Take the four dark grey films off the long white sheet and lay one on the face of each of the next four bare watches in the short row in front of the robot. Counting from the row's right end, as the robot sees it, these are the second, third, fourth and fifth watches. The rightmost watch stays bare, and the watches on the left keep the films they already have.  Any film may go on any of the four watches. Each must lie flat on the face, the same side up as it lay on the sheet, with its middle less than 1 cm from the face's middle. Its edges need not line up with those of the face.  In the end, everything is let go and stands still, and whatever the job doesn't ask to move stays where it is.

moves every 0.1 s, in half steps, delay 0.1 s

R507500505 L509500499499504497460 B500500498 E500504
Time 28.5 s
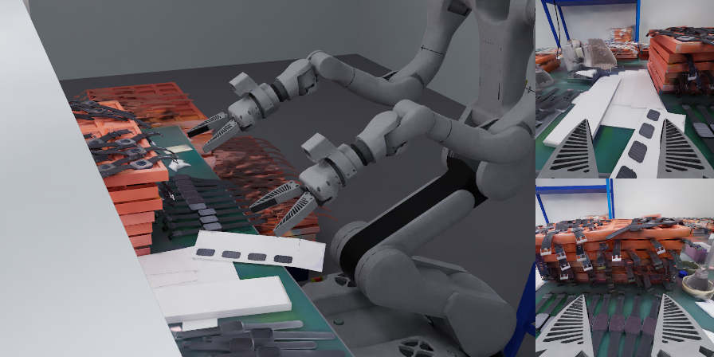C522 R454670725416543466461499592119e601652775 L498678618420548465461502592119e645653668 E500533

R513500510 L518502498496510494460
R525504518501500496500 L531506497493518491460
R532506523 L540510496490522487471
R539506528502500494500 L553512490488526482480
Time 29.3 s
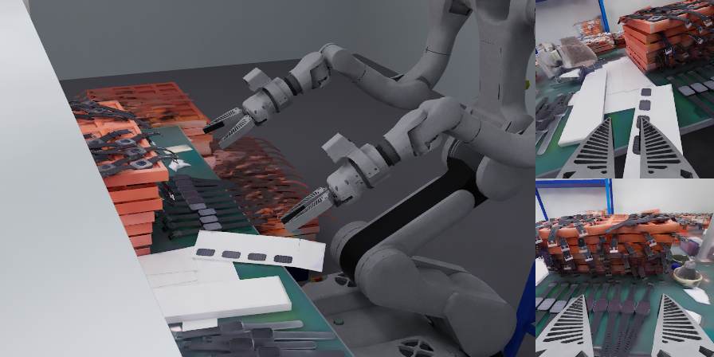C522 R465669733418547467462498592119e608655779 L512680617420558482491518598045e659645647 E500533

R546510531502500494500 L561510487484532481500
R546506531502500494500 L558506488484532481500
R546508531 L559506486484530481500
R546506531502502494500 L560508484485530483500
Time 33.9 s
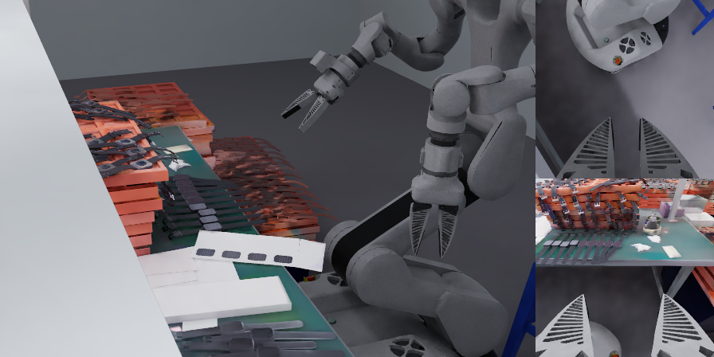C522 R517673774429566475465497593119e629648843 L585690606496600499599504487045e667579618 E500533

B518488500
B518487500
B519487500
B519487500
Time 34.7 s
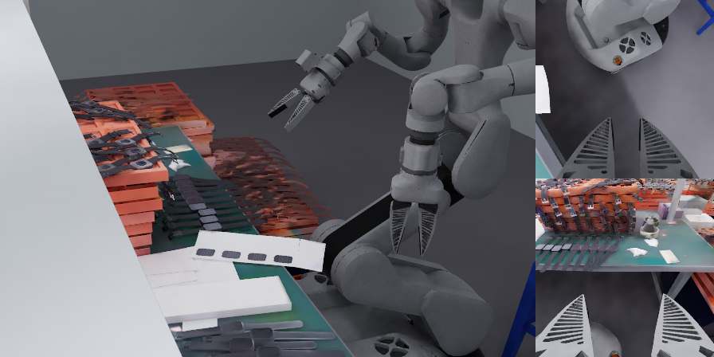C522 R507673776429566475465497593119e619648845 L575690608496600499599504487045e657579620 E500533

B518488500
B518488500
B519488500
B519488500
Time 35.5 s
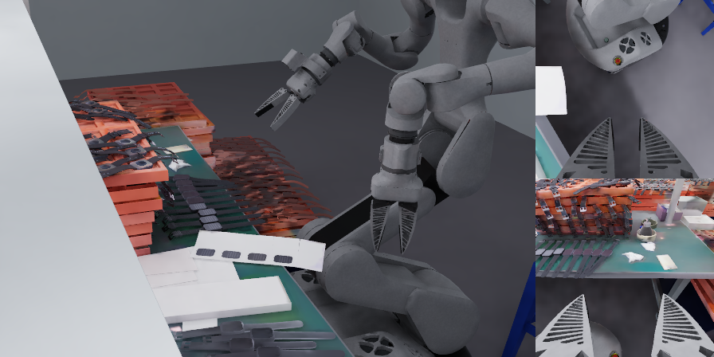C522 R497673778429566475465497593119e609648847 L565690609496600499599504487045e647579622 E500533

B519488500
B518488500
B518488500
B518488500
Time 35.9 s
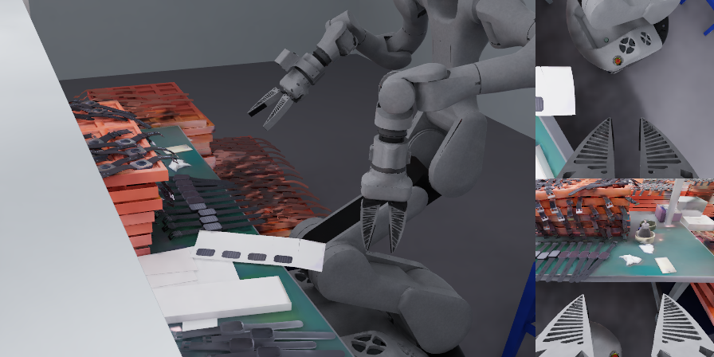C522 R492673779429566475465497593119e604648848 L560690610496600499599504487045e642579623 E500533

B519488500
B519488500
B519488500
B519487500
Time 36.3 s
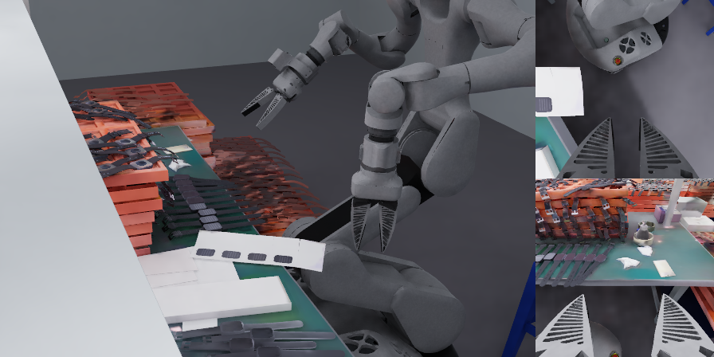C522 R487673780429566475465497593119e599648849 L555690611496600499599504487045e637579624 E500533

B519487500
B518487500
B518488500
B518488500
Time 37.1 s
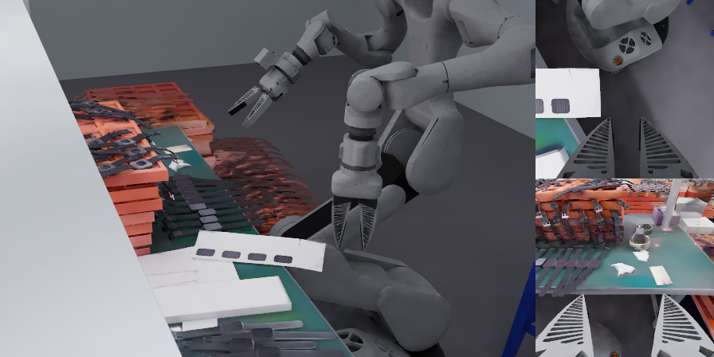C522 R477673782429566475465497593119e589648851 L545690613496600499599504487045e627579626 E500533

B519488500
B518488500
B518487500
B518487500
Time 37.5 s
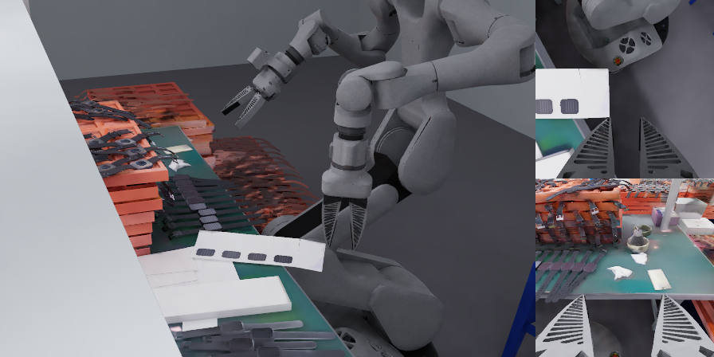C522 R472673782429566475465497593119e584648852 L540690614496600499599504487045e622579627 E500533

B519487500
B519488500
B519488500
B519488500
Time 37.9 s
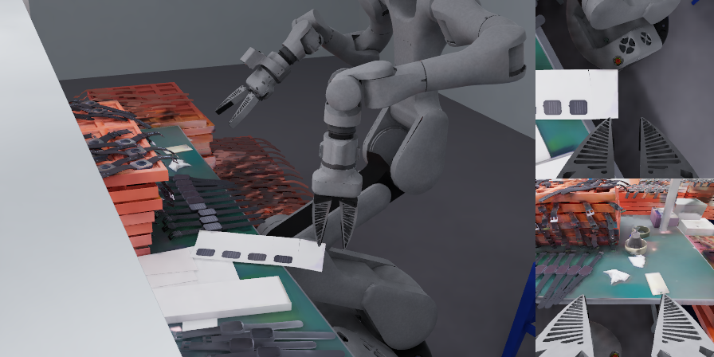C522 R468673784429566475465497593119e579648853 L535690615496600499599504487045e617579628 E500533

B519488500
B519488500
B519488500
B519488500
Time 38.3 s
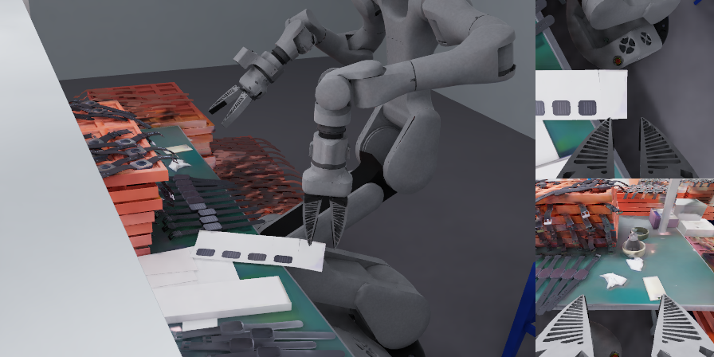C522 R463673784429566475465497593119e574648854 L530690616496600499599504487045e612579629 E500533

B518487500
B518487500
B518487500
B519488500
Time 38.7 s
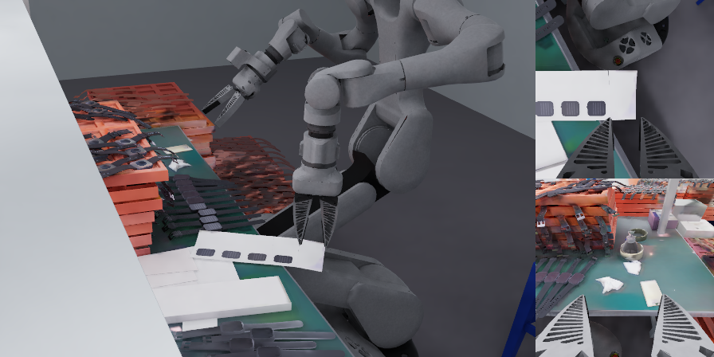C522 R458673785429566475465497593119e569648855 L525690617496600499599504487045e607579630 E500533

B519488500
B519488500
B519488500
B519488500
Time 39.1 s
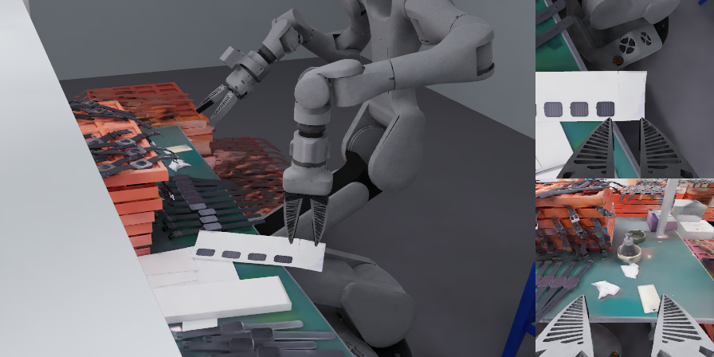C522 R453673786429566475465497593119e564648856 L520690618496600499599504487045e602579631 E500533

B518488500
B518488500
B518488500
B519488500
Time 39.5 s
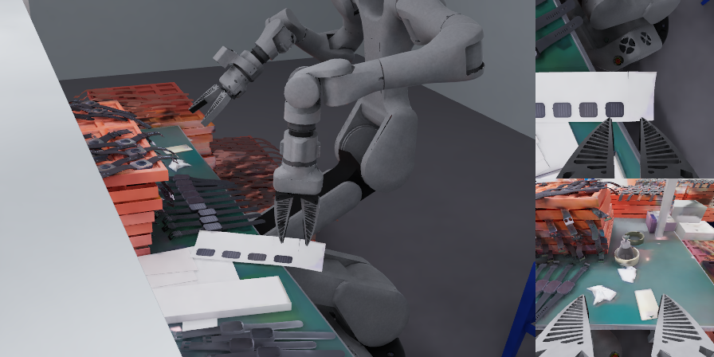C522 R448673787429566475465497593119e559648857 L515690619496600499599504487045e597579632 E500533

B519487500
B519487500
B515490500
B510493500
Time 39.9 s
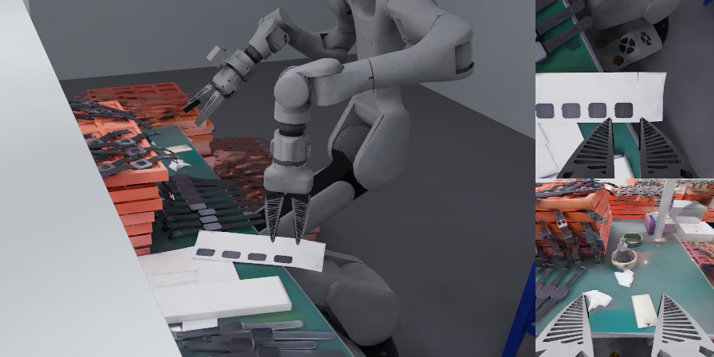C522 R443673788429566475465497593119e554648858 L510690620496600499599504487045e593579633 E500533

B506496500
hold
hold
hold
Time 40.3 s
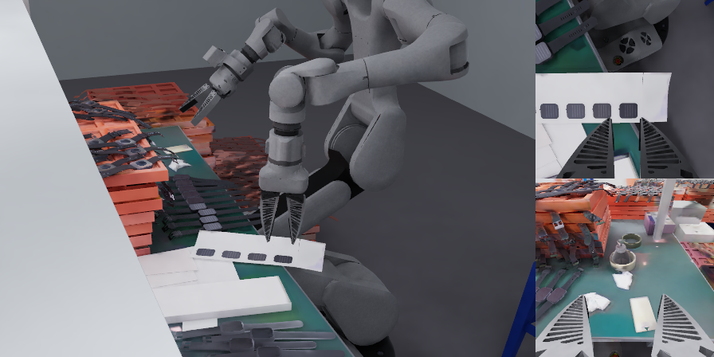C522 R441673789429566475465497593119e552648858 L508690620496600499599504487045e590579633 E500533

hold
L502510501
L503522503
L507530505
L507530505499498497500
L507526505
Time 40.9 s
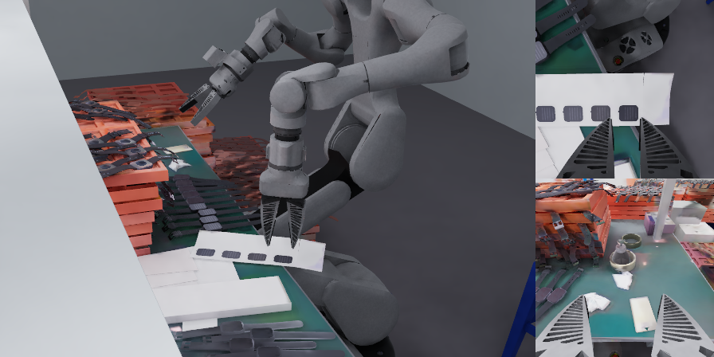C522 R441673789429566475465497593119e552648858 L508693621496600499599504487045e590580633 E500533

L505522504
L504514501
L502512501
L502516501
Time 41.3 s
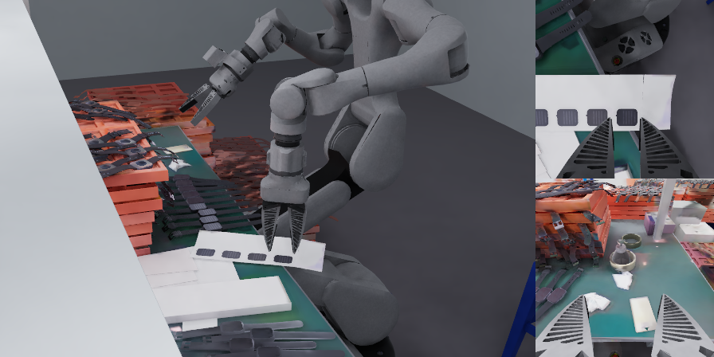C522 R441673789429566475465497593119e552648858 L509696622496600499599504488045e590581633 E500533

L503518499
L503518499
L503512499
L503508499
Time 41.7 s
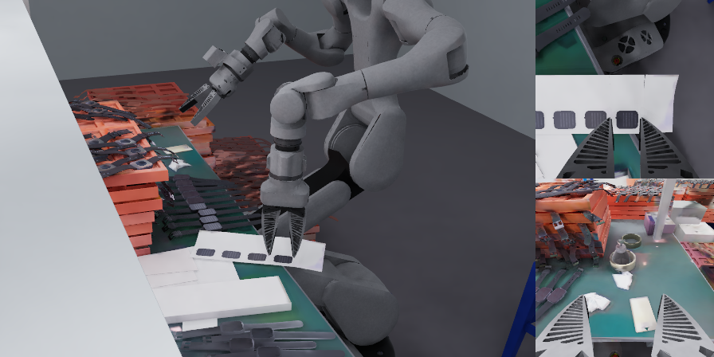C522 R441673789429566475465497593119e552648858 L509699622496600499599504488045e589582633 E500533

L503504499
L503504499
hold
hold
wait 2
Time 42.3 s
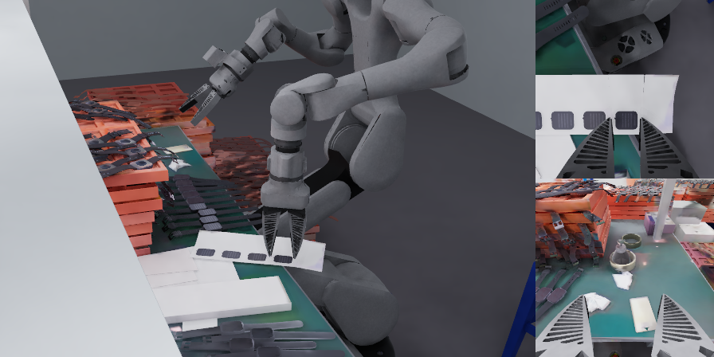C522 R441673789429566475465497593119e552648858 L509700622497600499599503488045e589582633 E500533

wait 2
L500506500
L500510500
L500510500
L501508498
L500508500
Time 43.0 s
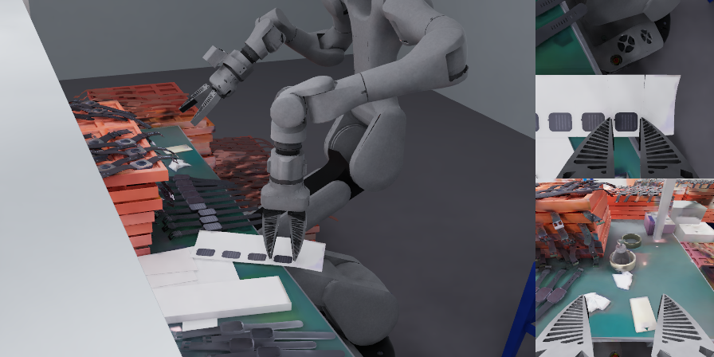C522 R441673789429566475465497593119e552648858 L509701622497600499599503488045e589582633 E500533

L500504500
hold
hold
hold
L500502500
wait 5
L500502500500498500495
L500502500500498500495
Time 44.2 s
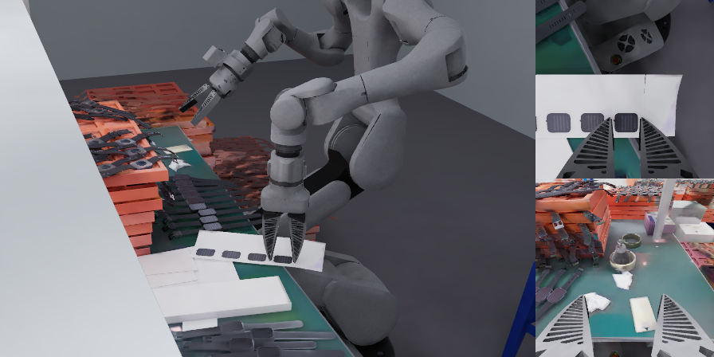C522 R441673789429566475465497593119e552648858 L509702622497600498599503488045e588583633 E500533

L500500500500500500494
L502500501500500500494
L502502501500500500494
L502502501500500500494
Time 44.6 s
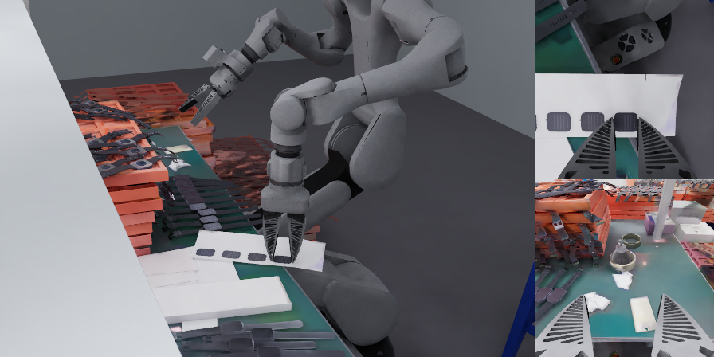C522 R441673789429566475465497593119e552648858 L509702622496600498599503489037e588583633 E500533

L502500501500500500494
L501500503500500500495
L501500503500500500495
L502500501500500500507
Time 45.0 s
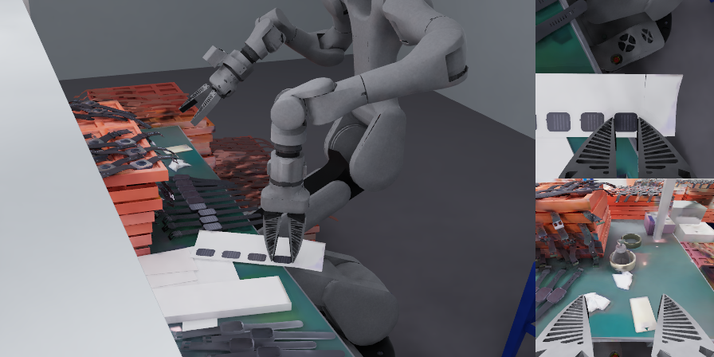C522 R441673789429566475465497593119e552648858 L509702622496600498599503489037e588583633 E500533

hold
hold
hold
L502488501
L502476501
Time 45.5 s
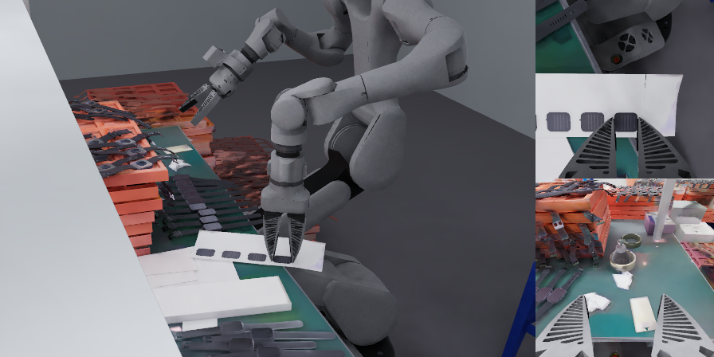C522 R441673789429566475465497593119e552648858 L509702622496600498599503489037e589582633 E500533

L492466514500498500500
L481460527500494500500
L468464543500490500500
L459470557500490500500
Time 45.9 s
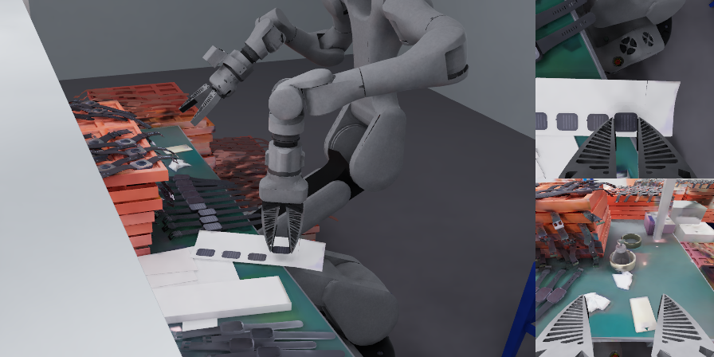C522 R441673789429566475465497593119e552648858 L508697625497600498600503492037e589581633 E500533

L465480551502494501500
L460476549501494503500
L458480554500490500500
L454474547499492502500
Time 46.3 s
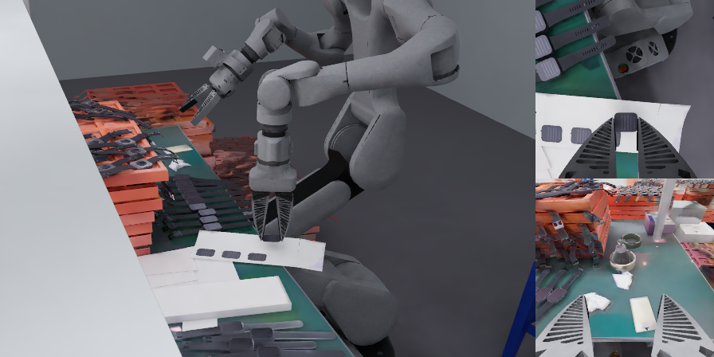C522 R441673789429566475465497593119e552648858 L503696636499600499600501499037e584581633 E500533

L445468543499492504500
L455480556499490502500
L458480548499494502500
L463488550502494501500
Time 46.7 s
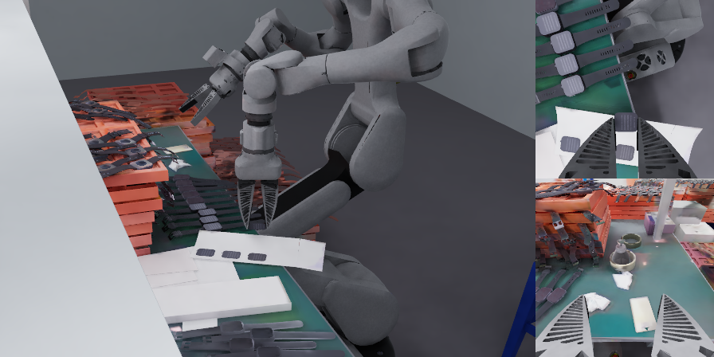C522 R441673789429566475465497593119e552648858 L494693645498600498600502505037e575580633 E500533

L457488556500490500500
L465490551500492500500
L462490554500494500500
L460492560503492499500e437480519
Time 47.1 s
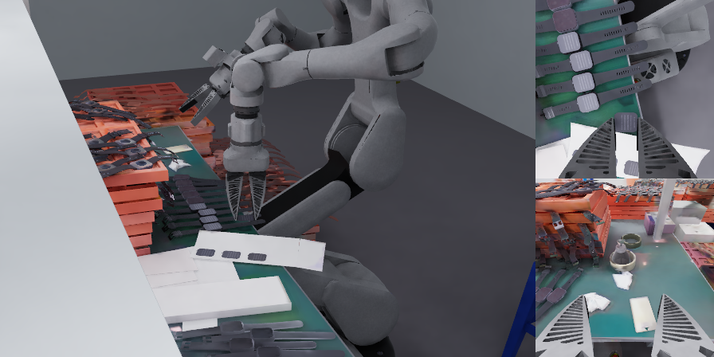C522 R441673789429566475465497593119e552648858 L487692655498600497599502511037e565579635 E500533

L467494552503492499500e443474519
L447482542499492504500
L448488551499490502500
L462494550500494500500
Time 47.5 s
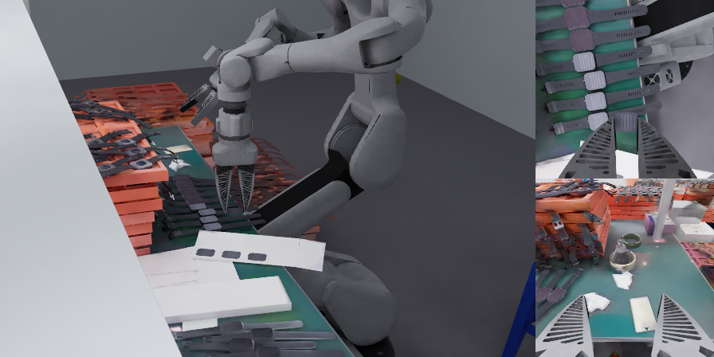C522 R441673789429566475465497593119e552648858 L480692665500600498598501518037e554577638 E500533

L463498550500494500500e445482530
L459500557500490500500e437478540
L453490544499492504500
L457494545499494502500
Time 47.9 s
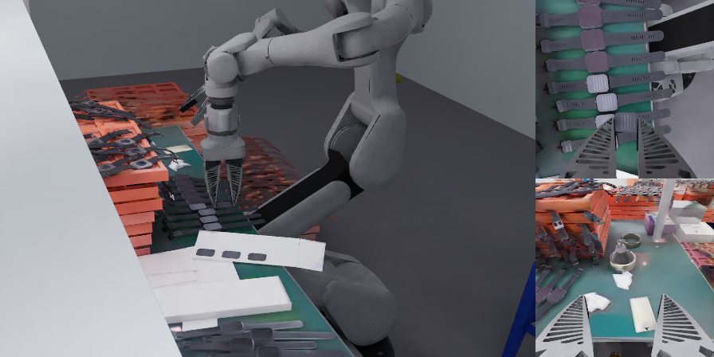C522 R441673789429566475465497593119e552648858 L473692675500600498597500524037e542575645 E500533

L456500554500490500500
L462504550501492498500e448484546
L466508543503494499500e454482547
L455496534499494502500
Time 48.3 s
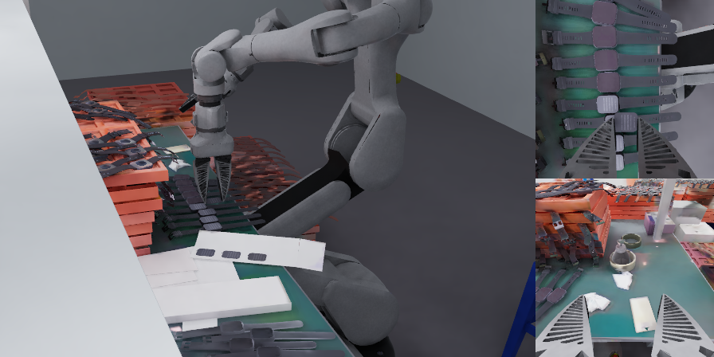C522 R441673789429566475465497593119e552648858 L466694683501600498595499530037e533575652 E500533

L462498532
L473502530500496500500
L487502523
L487504517503496499500e485488522
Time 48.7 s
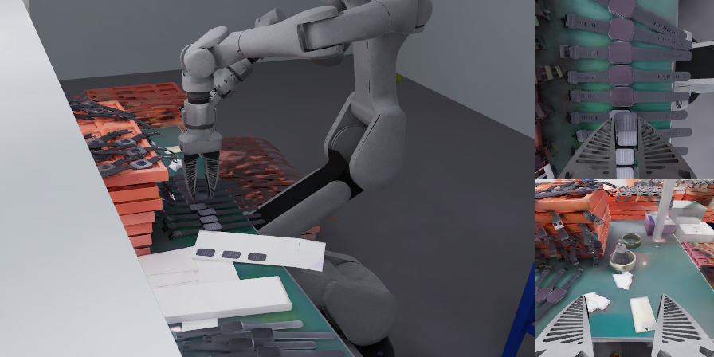C522 R441673789429566475465497593119e552648858 L459694688500600497594501533037e527574659 E500533

L485506511e485486522
L476496508
L483498511499500502500
L487502510
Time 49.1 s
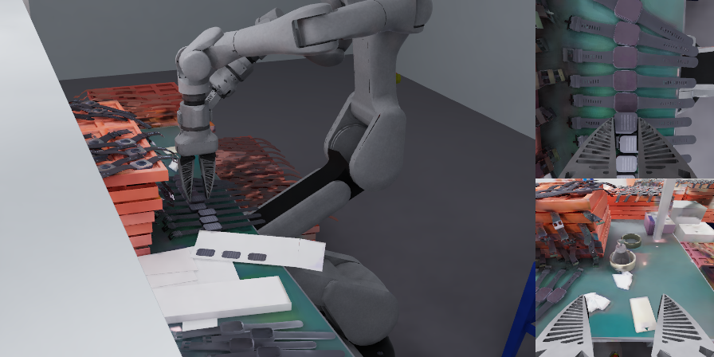C522 R441673789429566475465497593119e552648858 L456695690501600498594500535037e524574663 E500533

L490504509502498501500
L490504509
L493502508e492490516
L496500509e492486514
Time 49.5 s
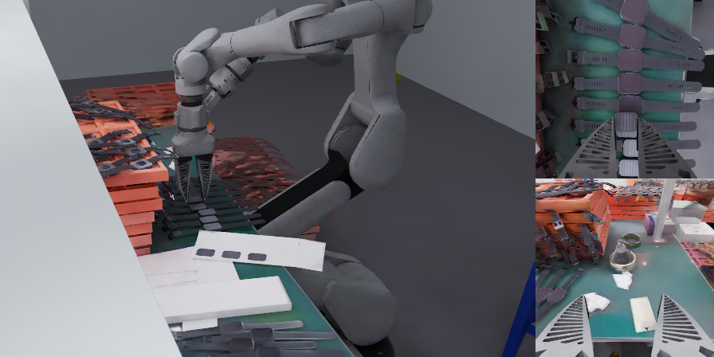C522 R441673789429566475465497593119e552648858 L455697691501600498593500536037e523574665 E500533

L490490503
L494492504
L497496503
L499496504
